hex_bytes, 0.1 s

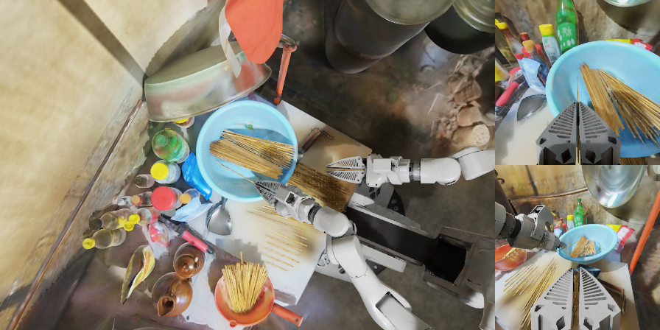R 275 1215 69, -89 46 4, 9 9 99, 12. L 44 1278 18, -65 67 36, 51 4 86, 3. Camera 1379, 0 100 7, 100 0 0

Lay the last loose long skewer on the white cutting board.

800800800800800800E618037FD7F8800800800FFF
